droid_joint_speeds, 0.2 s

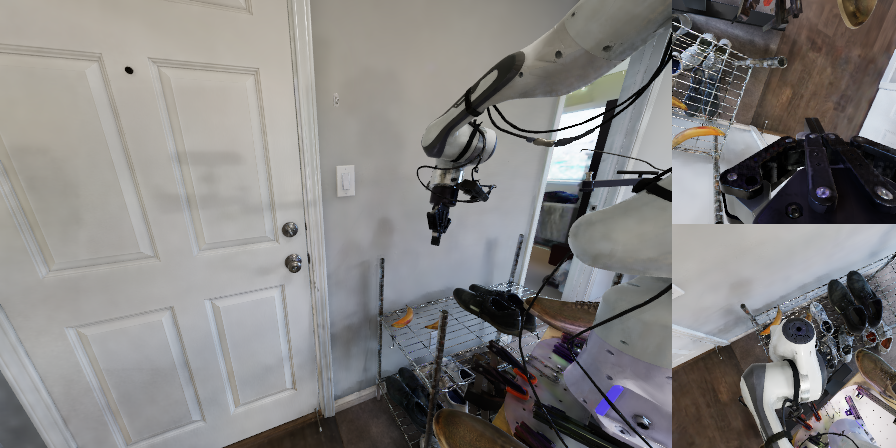R joints -50 -25 39 -144 36 107 -38, 382 22 278, -10 35 -93, -10 93 36, 0. Camera 52 611 516, 80 -54 -27, -57 -82 -4

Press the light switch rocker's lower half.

[0.12, -0.30, 0.13, 0.18, 0.23, 0.41, 0.48, 1.00]
